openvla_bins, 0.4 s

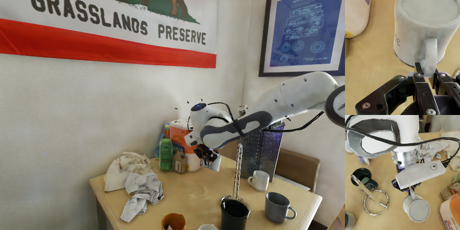R 186 253 881, 22 84 49, 82 11 -56, 14. Camera 573, 2 -98 -21

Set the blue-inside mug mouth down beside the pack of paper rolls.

154 150 176 172 137 97 1
